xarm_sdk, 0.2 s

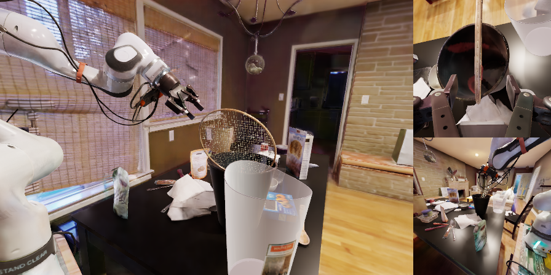R 493 -81 469, 46 -55 -70, -88 -24 -40, 62. Camera 0 -607 532, 70 68 -21, 70 -72 1
arm.set_servo_cartesian([493.5, -81.0, 469.2, -150.0, -36.4, -94.0])
arm.set_gripper_position(595)

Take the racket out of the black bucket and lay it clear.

arm.set_servo_cartesian([500.1, -83.1, 474.2, -149.5, -37.1, -95.2])
arm.set_gripper_position(600)
